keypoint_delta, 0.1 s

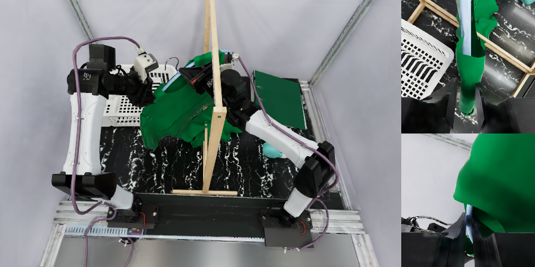R -46 512 531, -60 -5 80, 24 94 23, 7. L -152 562 462, 68 59 44, 57 -4 -82, 25. Camera 918, 1 87 50, 100 -2 0

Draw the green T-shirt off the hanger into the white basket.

R496491498502522505500509499 L499500500487498522515496482
